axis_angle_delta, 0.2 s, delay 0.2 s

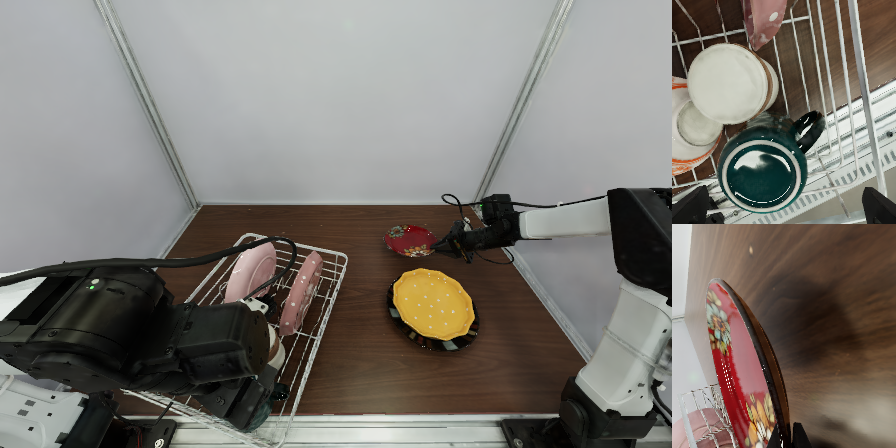R 428 -288 68, 39 67 -63, -33 -54 -78, 5. L 56 147 167, 23 -16 -96, -47 -88 4, 92. Camera -87 6 582, 77 0 -63, 0 -100 0

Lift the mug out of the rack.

right position: 1.4 -0.4 -0.9; rotation: 0.72 -0.68 -0.12 6.0; gripper: 0.0
left position: -1.0 2.1 -1.2; rotation: 0.63 0.55 0.55 5.5; gripper: 9.3
